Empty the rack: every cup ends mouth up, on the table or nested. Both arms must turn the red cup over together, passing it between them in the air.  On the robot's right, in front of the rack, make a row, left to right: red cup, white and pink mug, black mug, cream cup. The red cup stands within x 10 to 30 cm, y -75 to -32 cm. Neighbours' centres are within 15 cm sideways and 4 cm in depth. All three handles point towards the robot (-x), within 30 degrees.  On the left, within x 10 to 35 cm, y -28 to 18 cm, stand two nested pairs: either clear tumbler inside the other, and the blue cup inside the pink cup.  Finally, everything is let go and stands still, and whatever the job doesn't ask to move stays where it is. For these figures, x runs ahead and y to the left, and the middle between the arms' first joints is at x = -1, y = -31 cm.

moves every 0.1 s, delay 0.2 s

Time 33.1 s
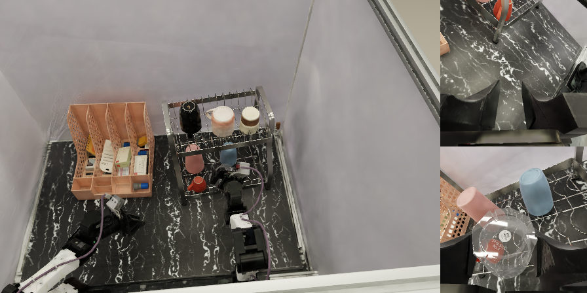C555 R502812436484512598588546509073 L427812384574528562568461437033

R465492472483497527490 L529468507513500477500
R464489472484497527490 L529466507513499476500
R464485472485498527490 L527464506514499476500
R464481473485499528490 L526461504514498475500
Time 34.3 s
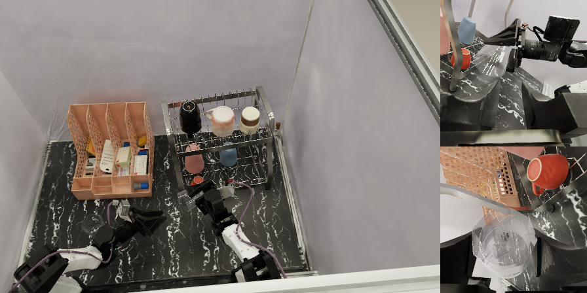C555 R473812411461540583542588478073 L447799384578479559543450425033

R480471488496499516490 L506491502501499495500
R483471490497499515490 L507490502501499495500
R485472492498499513490 L506489503502499495500
R485472493499499512490 L506489504502499496500
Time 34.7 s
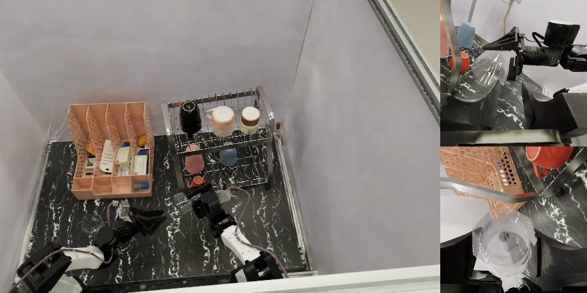C555 R469812407457542580532590469073 L448799384577476559543450425033

R485472493499499511490 L507489504502499496500
R485472492499498511490 L507488504502499496500
R486471493500499511490 L508488504502499496500
R489472495501499510490 L508487505502499496500
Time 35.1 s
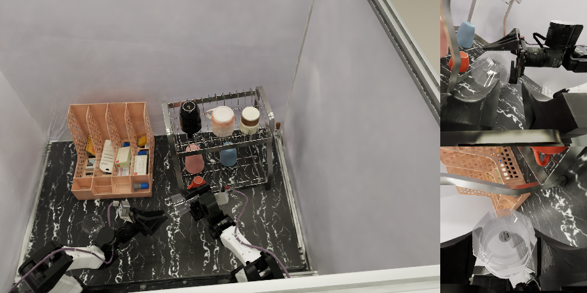C555 R466811405454544578526590465073 L448799384577476559542450425033

R490473496502499509490 L507486505502499496500
R493474498502499507490 L506486504502499496500
R493475499503499506490 L505487504502499496500
R493475499503498505490 L505487504502499496500
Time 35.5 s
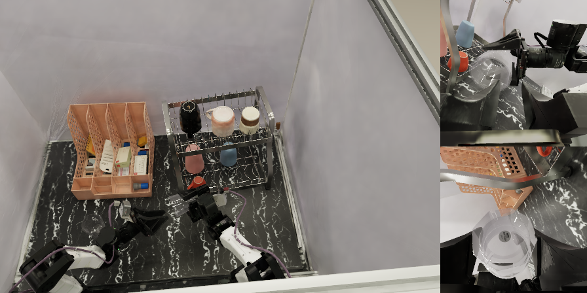C555 R465810404453544577522590462073 L449799384577476559542450425033

R493474499504498505490 L505487504502499496500
R494476499504498505490 L505488503502499496500
R496484498503498504490 L503492502501499497500
R497495498 L501497501
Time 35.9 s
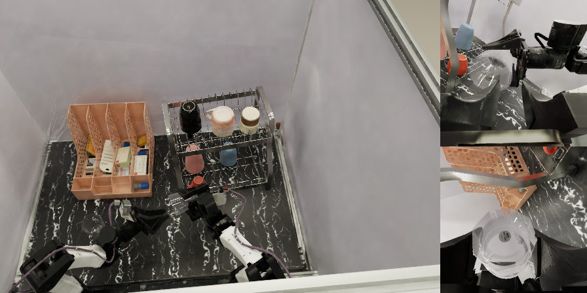C555 R464807404452541577520591463073 L450797385577474559542450424033

R498501499
R499502500
R500502501
R500502501
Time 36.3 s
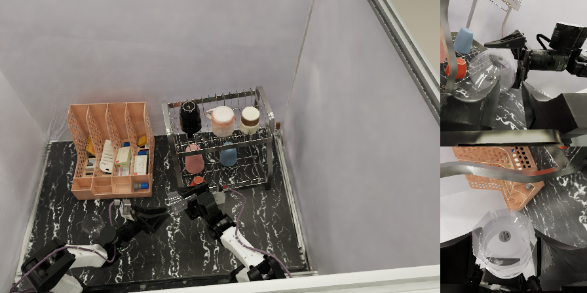C555 R463803403450539577518592465073 L451796385575472560541449424033

R500502501
R500502502
R500502502
R500502501
R500502501
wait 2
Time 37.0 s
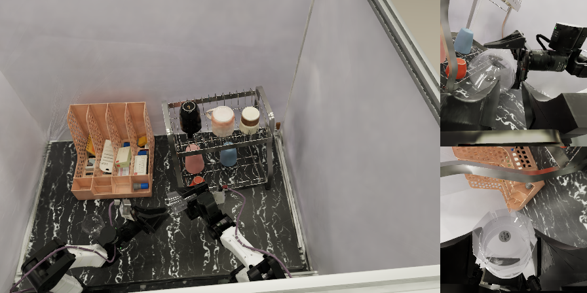C555 R463804403449539577517592465073 L450796385575472560541449424033

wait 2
L506500502
R501502500 L513499505499500501500
L517498507
L516499508
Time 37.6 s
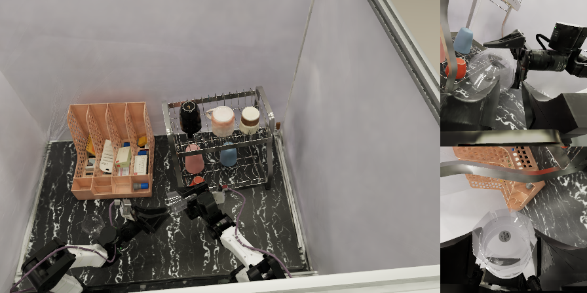C555 R462803404449538577517592465073 L451796385576472559541449424033

L512503509498498502500
L510507508498498502500
L506507506498498503500
L505506506498498502500
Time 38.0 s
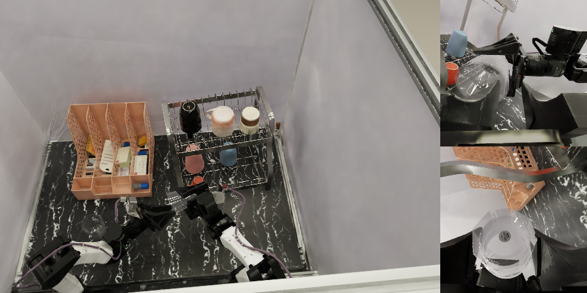C555 R462803404449538577517592465073 L457794386576471558539449423033

L505504506
L507503507
L508505507
L505505505
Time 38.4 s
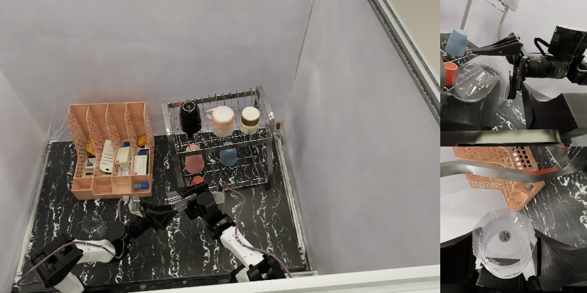C555 R462803404449538577517592465073 L459794388576472559540448424033

L503505504
L500504503
L500504503
L500504503
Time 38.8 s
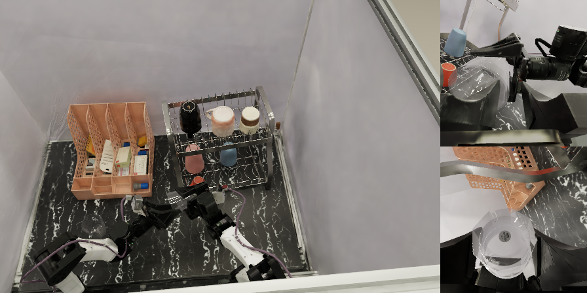C555 R462804404449538577517592465073 L460794388576472559540448424033

L500504503
L500504502
L500503502
L500502501
hold
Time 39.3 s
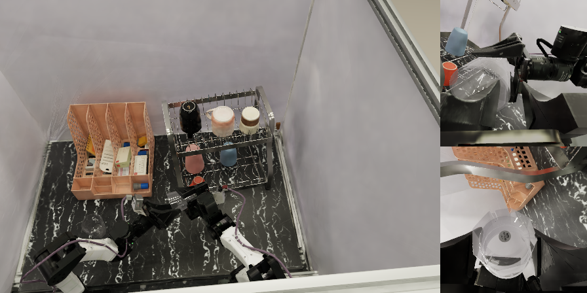C555 R463804404449539577517592465073 L461795389575473560541448425033

hold
L500499500501500500467
L500499500501500500467
L500499499501500500478
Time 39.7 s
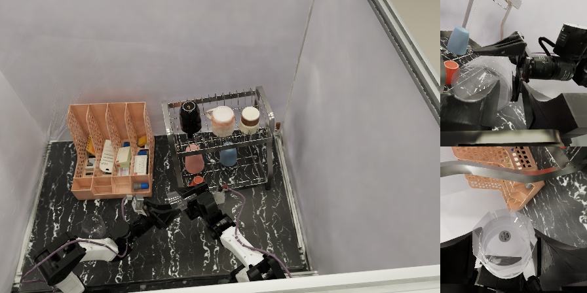C555 R463804404449539577517592465073 L460796389575474560542448425028

L499499500500500500494
L499499500500500500494
L499499500500500500494
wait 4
R500499500500501500516
R500499500500501500516
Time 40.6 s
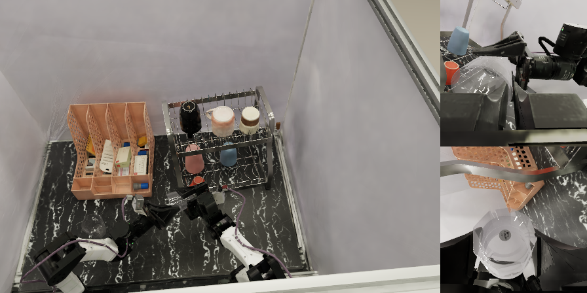C555 R462804403449539577518592465073 L461796389576474560542449425006

R501499500500501500515
L499496499
R505497493 L496494498
R509494487 L494494497
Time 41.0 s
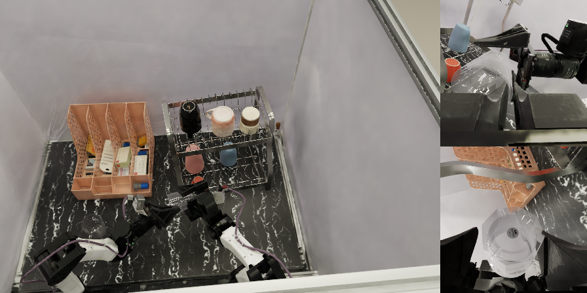C555 R463804404449538577517592466088 L461797389576476560543448426006

R516493481502497495500 L484494497500500502494
R521495478503494491500 L475496497498499506494
R520506487506490485500 L466503499494498512494
R517519497507486479500 L462511500491498517494
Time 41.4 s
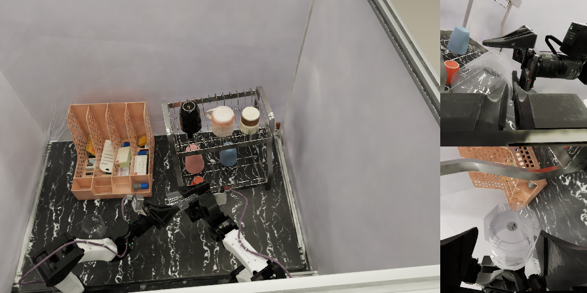C555 R465800401449536578517593468088 L459795389576475560543449426006

R513529504508483475500 L464519498488499521494
R510531506509480474500 L465529497485500524494
R507526505511478475500 L467534496483500525494
R506520506513477476500 L468532496482500525494
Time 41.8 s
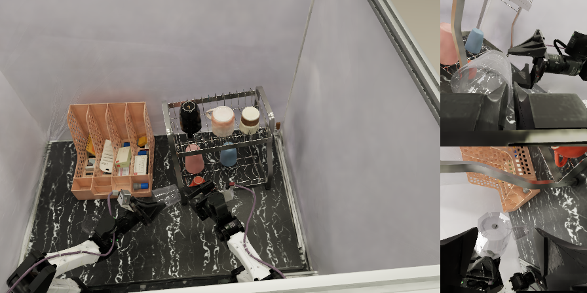C555 R471801402449537578532592478088 L447791390574486565552451430006

R504514507515477477500 L468524496483500525494
R504509508517477478500 L468517496485500524494
R504504510518477479500 L466515495485500523494
R504501511519477479500 L466516494485500523494
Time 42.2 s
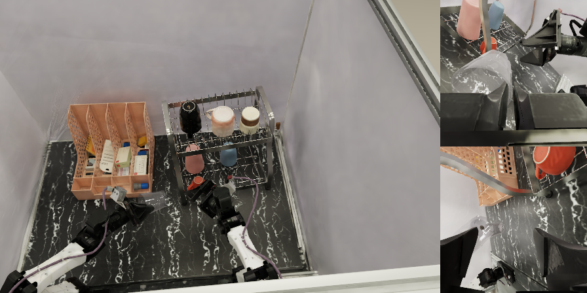C555 R475810404446543572555583491088 L436796390572512568565454439006

R505502512519477479500 L464518493484500523494
R506503512519476479500 L464517491484500523494
R507505513519476479500 L463516490484500522494
R508506513519476480500 L462515490484501522494
